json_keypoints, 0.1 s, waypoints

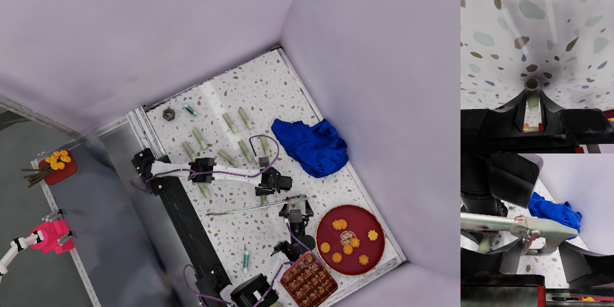R 459 -143 142, 52 85 -11, 82 -46 34, 71. L 371 -49 20, -2 -1 -100, 91 -42 -1, 25. Camera 219 -13 1434, 9 13 -99, 84 -54 0
{"right": {"points": [396.7, -244.4, 155.8, 421.3, -121.7, 126.8, 496.4, -163.5, 157.8]}, "left": {"points": [373.6, -47.6, 140.4, 392.0, -58.1, 20.1, 350.9, -39.1, 20.7]}}

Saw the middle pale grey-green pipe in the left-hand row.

{"right": {"points": [399.1, -241.2, 179.7, 441.5, -128.1, 158.6, 482.1, -151.0, 177.8]}, "left": {"points": [378.7, -36.0, 159.8, 390.4, -40.6, 40.1, 372.2, -32.3, 39.6]}}
